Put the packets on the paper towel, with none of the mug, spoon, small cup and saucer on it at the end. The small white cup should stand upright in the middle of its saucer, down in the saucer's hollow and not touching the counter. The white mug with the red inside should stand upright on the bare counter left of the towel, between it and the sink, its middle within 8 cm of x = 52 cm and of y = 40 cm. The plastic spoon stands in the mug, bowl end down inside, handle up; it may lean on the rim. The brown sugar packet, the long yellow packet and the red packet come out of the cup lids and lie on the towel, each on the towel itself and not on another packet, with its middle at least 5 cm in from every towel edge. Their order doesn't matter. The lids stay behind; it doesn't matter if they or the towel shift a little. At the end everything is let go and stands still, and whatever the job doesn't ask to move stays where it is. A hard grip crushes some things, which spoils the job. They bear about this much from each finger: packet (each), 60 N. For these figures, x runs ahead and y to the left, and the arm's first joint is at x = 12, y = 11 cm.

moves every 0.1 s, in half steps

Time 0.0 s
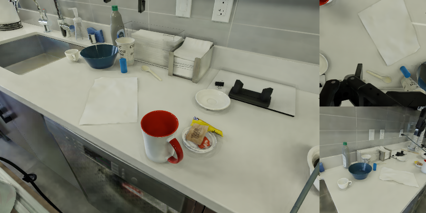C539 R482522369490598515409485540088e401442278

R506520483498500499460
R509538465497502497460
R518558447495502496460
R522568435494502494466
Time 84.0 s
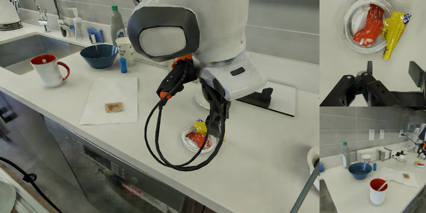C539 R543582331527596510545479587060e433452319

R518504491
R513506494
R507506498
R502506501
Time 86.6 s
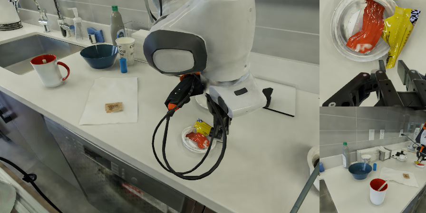C539 R546592332523597510549480585026e440459325

R514512496
R513506494
R513500494
R513498494
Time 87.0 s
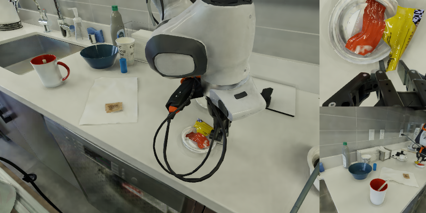C539 R546594332523597510549480585026e441460326

R510496495
R510496495
R506498496
R503500497
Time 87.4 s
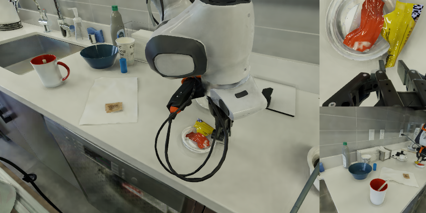C539 R548593332525596509549479585026e442460326

hold
hold
hold
hold
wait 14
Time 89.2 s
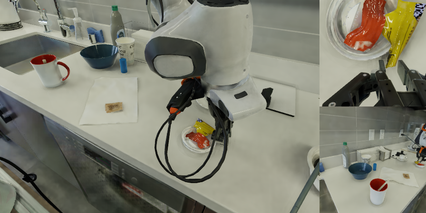C539 R548594332526596508549480585026e442460326

R498498499501500503473
R498498499501500503473
R498498499501500503476
R498498499501500503485
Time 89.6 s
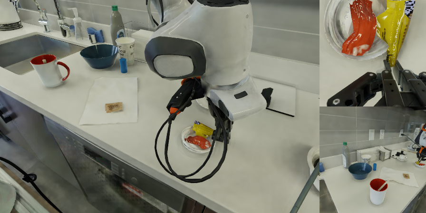C539 R548594332526596508549480585012e442460326

R498498499501500503488
R498498499501500503488
R497498501499500502488
hold
hold
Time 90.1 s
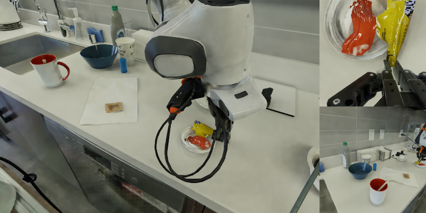C539 R548594332526596509549479585012e442460326

hold
hold
hold
hold
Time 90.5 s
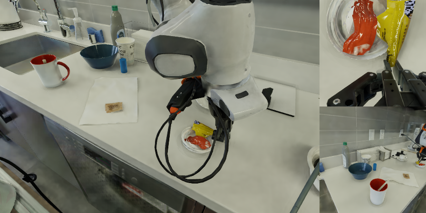C539 R548593331525596508548480585012e442460326

hold
hold
hold
hold
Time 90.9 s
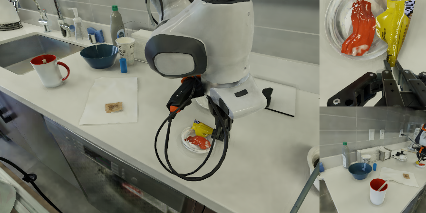C539 R548593332525596508549480585012e441460326

hold
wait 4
R494482500
R489462503
R466444518499496502490
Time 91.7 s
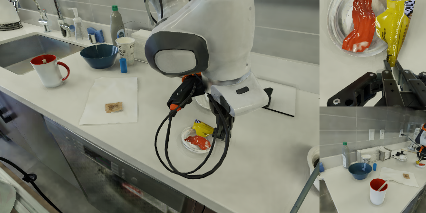C539 R548591331525597506549482585012e439459326

R446434537501490504490
R425444553501488504490
R412460561503486505490
R407474564502488507490
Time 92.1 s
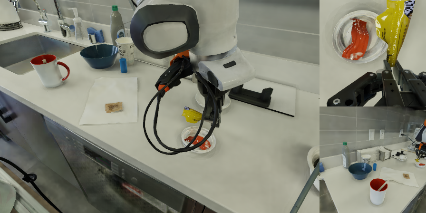C539 R539584338523597506544484588012e431453323

R430486544503492505490
R435490544501490504490
R435494544498486506490
R428496552496482505490
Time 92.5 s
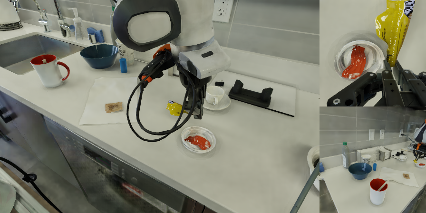C539 R529584345520598505539488591012e426450321

R444496542499486504490
R442498546501488504490
R438498547500488506490
R429500554498486506490
